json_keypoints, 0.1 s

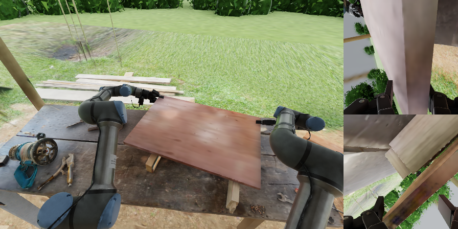R 755 -527 116, 17 94 -30, -69 33 64, 72. L 896 161 101, 13 -95 -28, 14 30 -94, 42. Camera -113 -142 844, 74 16 -65, 22 -98 0
{"right": {"points": [734.7, -639.3, 153.0, 787.0, -542.2, 87.0, 723.3, -511.5, 146.0]}, "left": {"points": [880.7, 275.3, 134.8, 900.4, 170.5, 71.6, 891.6, 152.0, 130.1]}}

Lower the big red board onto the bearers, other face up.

{"right": {"points": [734.9, -639.3, 149.2, 786.7, -542.2, 83.0, 723.6, -511.5, 142.3]}, "left": {"points": [881.6, 273.4, 134.7, 901.4, 168.4, 72.1, 892.5, 150.2, 129.8]}}
